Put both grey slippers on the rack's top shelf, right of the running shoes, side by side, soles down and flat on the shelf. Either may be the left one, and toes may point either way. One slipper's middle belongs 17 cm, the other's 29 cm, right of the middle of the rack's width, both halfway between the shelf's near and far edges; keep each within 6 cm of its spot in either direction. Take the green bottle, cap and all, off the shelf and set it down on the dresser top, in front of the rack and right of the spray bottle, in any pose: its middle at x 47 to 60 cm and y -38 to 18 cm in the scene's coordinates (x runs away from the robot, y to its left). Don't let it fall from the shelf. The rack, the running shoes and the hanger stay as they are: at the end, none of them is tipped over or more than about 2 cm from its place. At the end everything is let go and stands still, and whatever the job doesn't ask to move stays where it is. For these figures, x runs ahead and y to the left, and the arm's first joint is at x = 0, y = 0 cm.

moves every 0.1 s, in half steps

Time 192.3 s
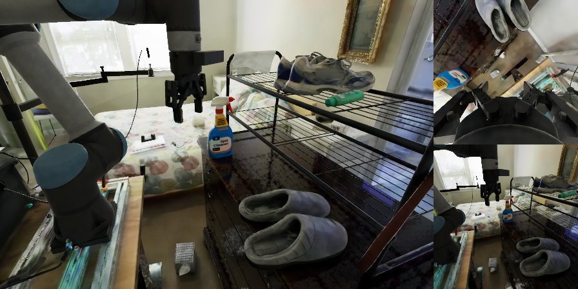C527 R481547382497600500453499412085

R513512486499494494460
R525524474500488490460
R546542451497478481460
R561560436497470473490
R579578415496462465462
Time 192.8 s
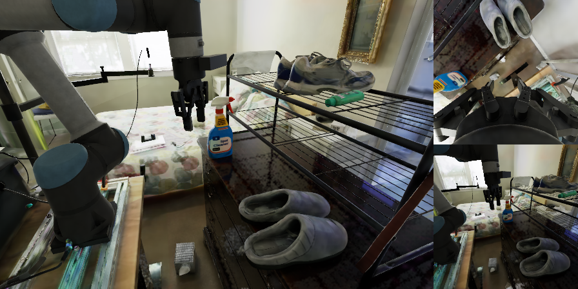C527 R486551377505600499460501408052

R594592399495454458476
R604602387496448455489
R610610378495446452489
R615614375495444450500
R615616373493442448500
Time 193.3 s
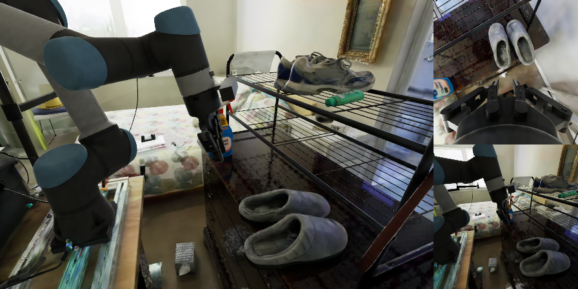C527 R502566360528596502486506401034

R613612374493444450500
R608610379493444450500
R599604392494450454500
R592598407495454458500
R578590431496464467500
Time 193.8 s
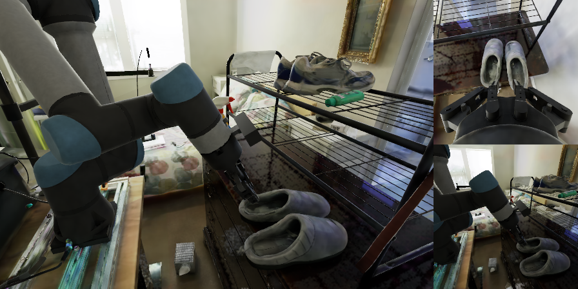C527 R519582343550586510515503401034

R568584450498474475500
R554572471499484486500
R541562485499490492500
R527544495501494496500
R516530499
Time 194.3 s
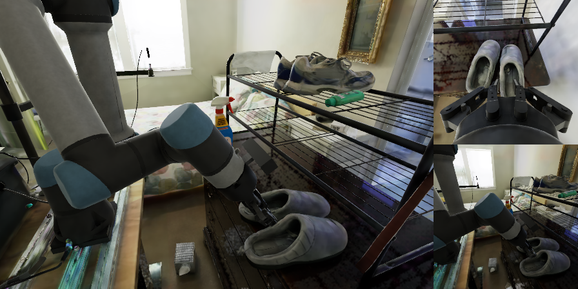C527 R527591338556582514524500403034

R508518501
R504510501
R502506502
hold
hold
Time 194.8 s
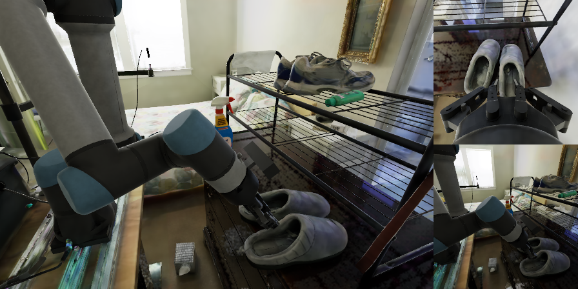C527 R528593338556582514525500403034

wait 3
R507504507
R516510515
R523516520
R523516520
R525522519
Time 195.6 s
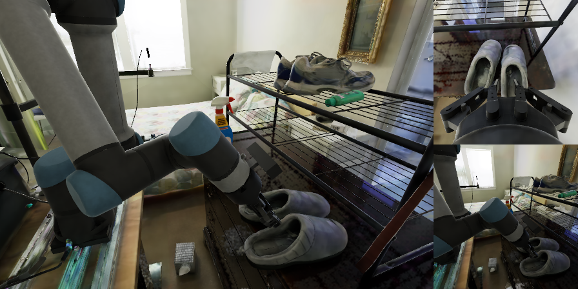C527 R530595340556582515525500403034

R527526517
R528530513
R524526511
R523528508
R521528506
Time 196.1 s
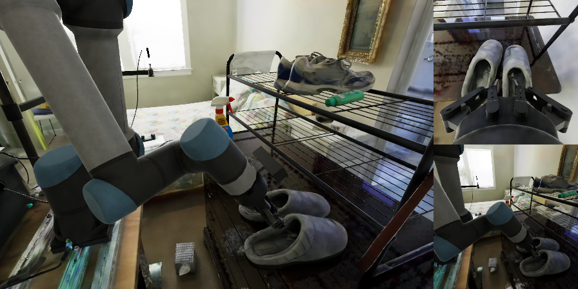C527 R534599343556582515525500403034

R522528504
R518522501
R516522501
R514520501
R514520501
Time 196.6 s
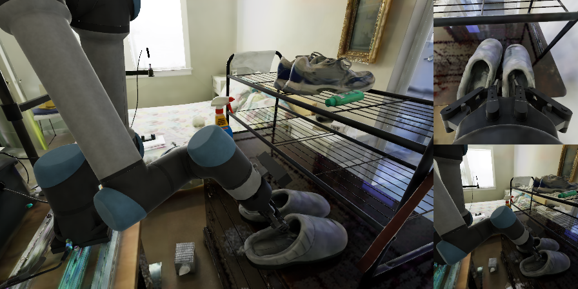C527 R536602343556582515525500403034

R510516500
R510514500
R510514500
R508510499500502502466
R506506499500502502466
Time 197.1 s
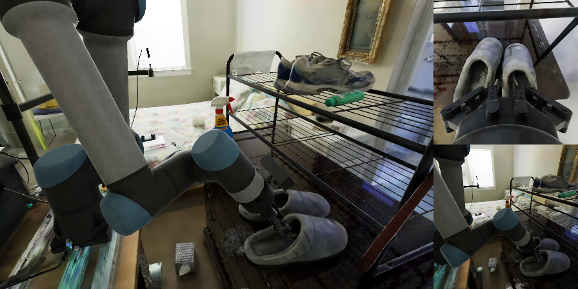C527 R538605344556582515525501403034

R502504498500502500466
hold
R500502498500502500479
R500502498500502500482
R498502498500502500482
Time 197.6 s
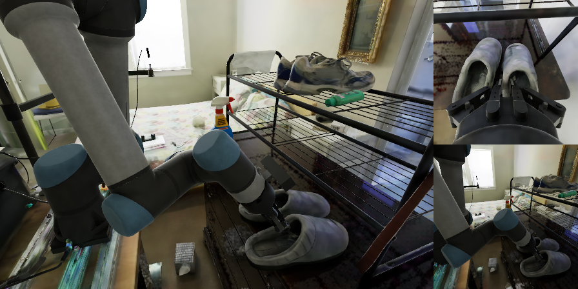C527 R538605344556582514524500403018

R498502498500500500482
hold
hold
hold
hold
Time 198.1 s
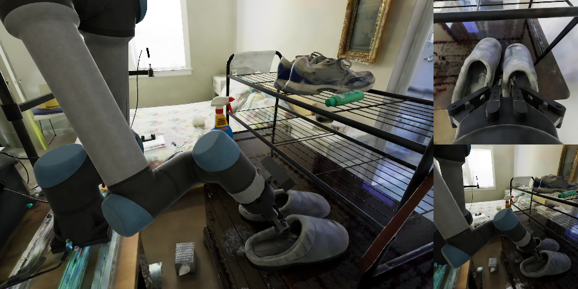C527 R538605343556582514524500403018

R494480499
R488460498
R488462498
R490466498
R494478499
R498486500
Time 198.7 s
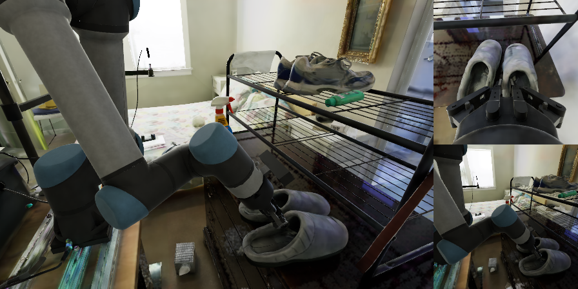C527 R537601343556582514524501403018

R500490500
R500492500
R500494500
R500496500
hold
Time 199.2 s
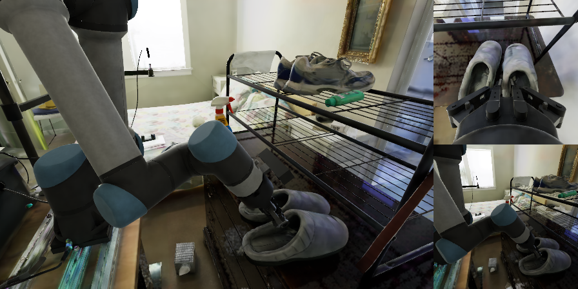C527 R537600343556582515525501403018

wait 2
R480496496
R459492490
R430472483
R409454477
R405420472
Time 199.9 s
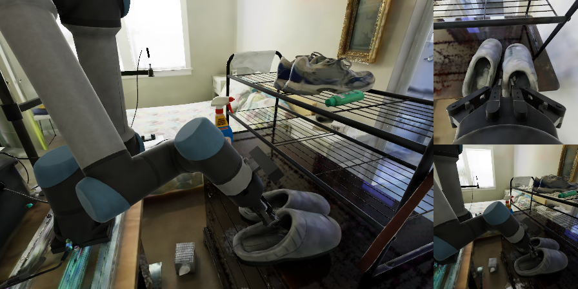C527 R530597341556582515525500403018

R410390471500496502490
R432354473
R451328477500494500490
R471306478500492500490
R483294481500492500490
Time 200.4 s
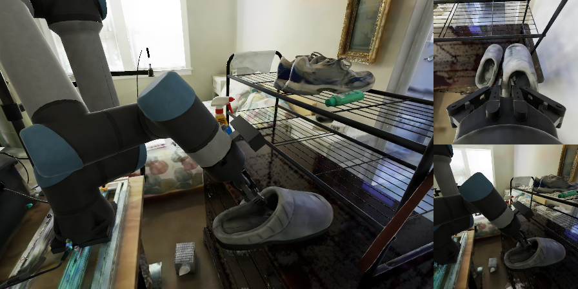C527 R520575337555582516527501404017

R491286482500492500490
R495284483500492500490
R495284483498492500490
R497286483498492500490
R501296484498492500490
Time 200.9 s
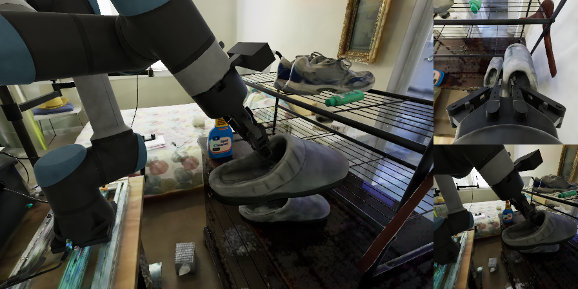C527 R520544334554582518531500405017

R506308487500494500490
R527330495500494500490
R546352504
R580386517
R608414530
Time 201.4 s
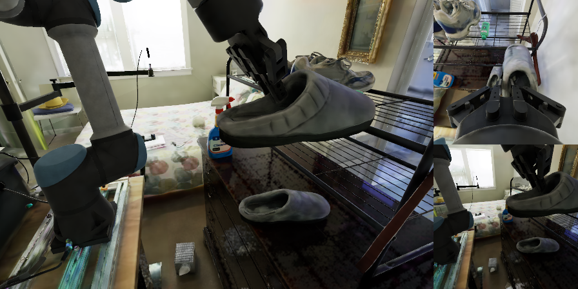C527 R525519334554582519534500406017

R643448542
R667474553
R686492561
R697502567
R701508569
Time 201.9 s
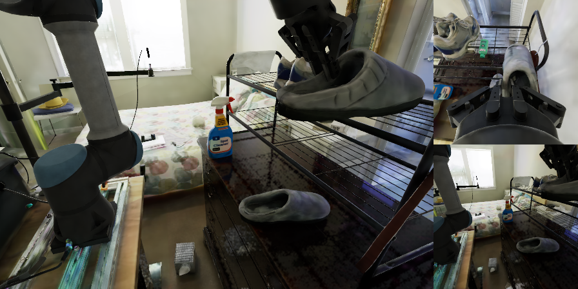C527 R549515341554582520534500406017

R701510569
R691512568
R681512564
R664512559
R651512552
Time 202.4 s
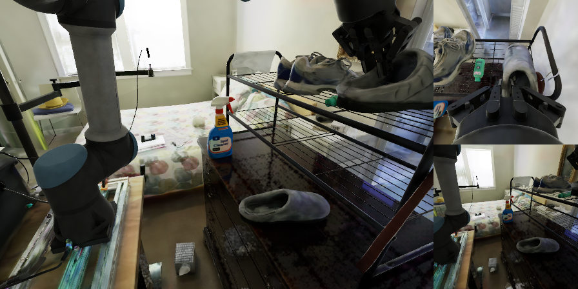C527 R576516351554582520534501406017

R632520545
R615528539
R588540530
R567548522
R544548514
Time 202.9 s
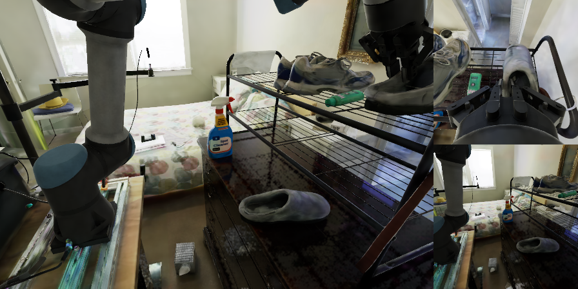C527 R591519356554582520534500406017

R529544509
R517532505
R512524502
R508516501
R506512501
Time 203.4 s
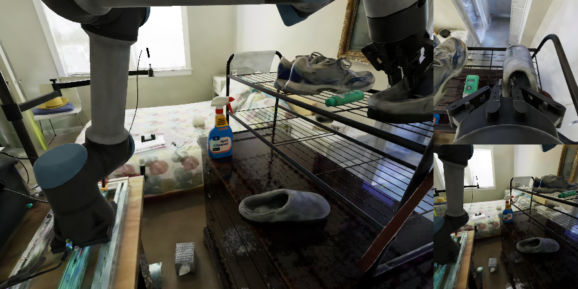C527 R594523357554582520534500406017

R504510501
R504508501
R502508500
R502506500
hold
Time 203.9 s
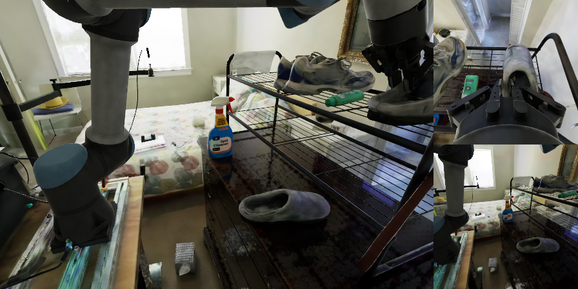C527 R594524357554582520534500406017

hold
hold
hold
R498500500500498500517
R498500500500498500517
R498500500500498500517
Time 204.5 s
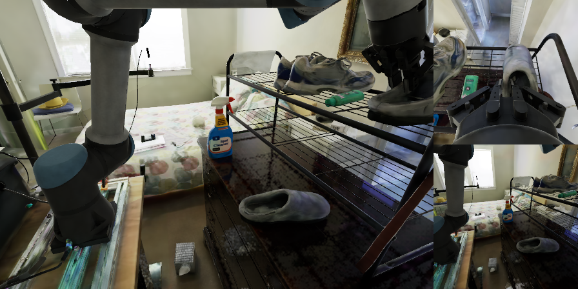C527 R594525357554582520534500406017

R500500500500500500517
R500500500500500500512
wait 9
R491486496
R483474493
R469452490
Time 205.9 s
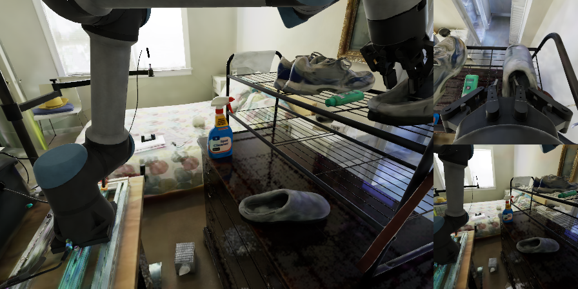C527 R594524357554582520534500406035

R457434488
R451434503500500500525
R450438517500500502525
R453458548499502506525
R456478575496502509525
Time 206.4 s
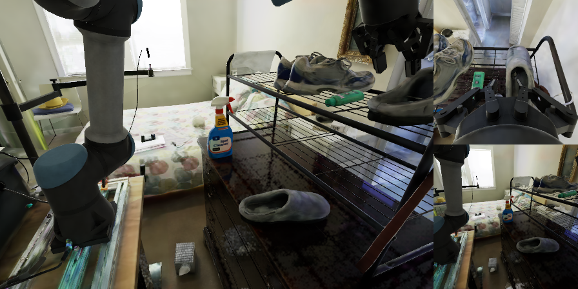C527 R587516358553583519534500406054

R454498605496504513512
R454512630493504515500
R462528631493504515500
R470542629493504515500
R489554606496504511500
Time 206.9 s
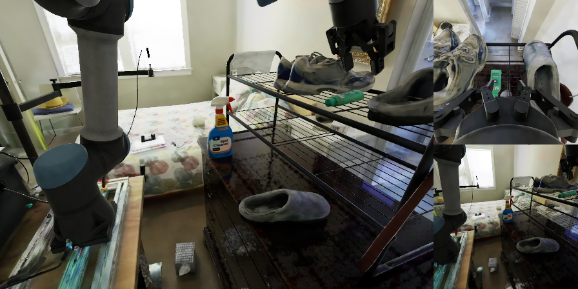C527 R582519374547587516532500405060

R503562584497502508500
R512562557
R517558538
R514542521
R510528512
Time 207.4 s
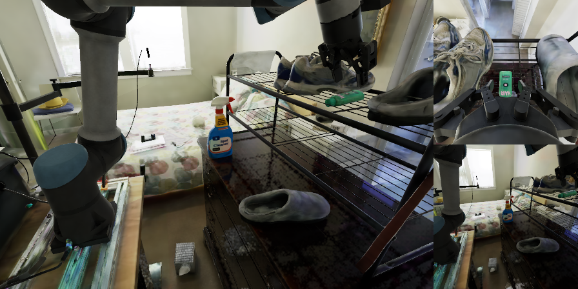C527 R583527384545588514531500405060

R505516507
R503508505
R502504502
hold
hold
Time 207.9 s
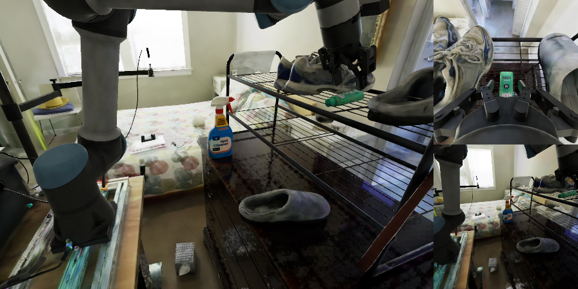C527 R584529384544588514531500405060

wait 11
R504508501
R506520499500502500500
R508522499
R510532502
R512536502
R509534504
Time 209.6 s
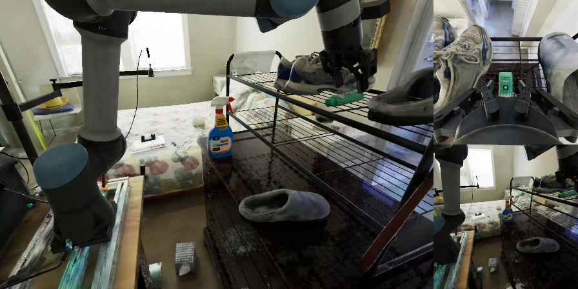C527 R585531384545588514531500405060

R511534504
R511534504
R511532504
R509530506
R507524505502500500460
